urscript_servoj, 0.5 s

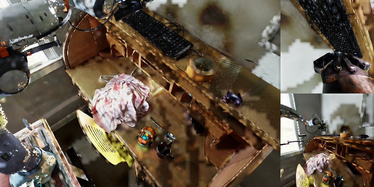R joints 20 19 -8 -80 -1 145 -42, 808 186 510, 70 12 -71, -61 61 -50, 0. Camera 293 -465 978, 35 44 -83, 79 -62 0
servoj([0.3470, 0.3374, -0.1353, -1.3912, -0.0091, 2.5264, -0.7283])
rq_move(254)

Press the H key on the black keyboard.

servoj([0.3488, 0.3418, -0.1356, -1.4588, -0.0104, 2.5973, -0.7252])
rq_move(255)
